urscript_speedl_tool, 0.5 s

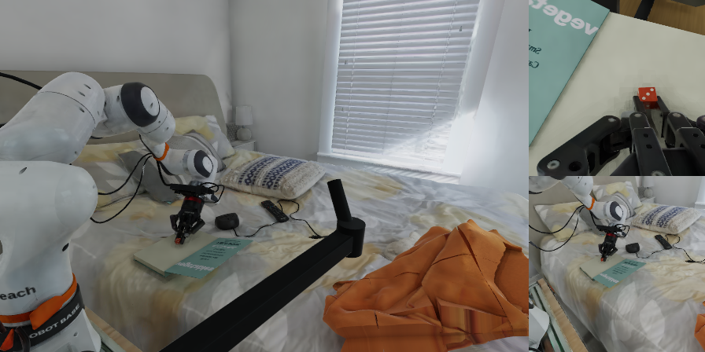R -293 529 859, -20 62 -76, -97 -2 24, 15. Camera 585, 0 32 95, 100 0 0

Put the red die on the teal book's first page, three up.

speedl(in_tool([-0.001, 0.000, 0.000, 0.00, 0.01, 0.00]), a=5)
rq_move(115)
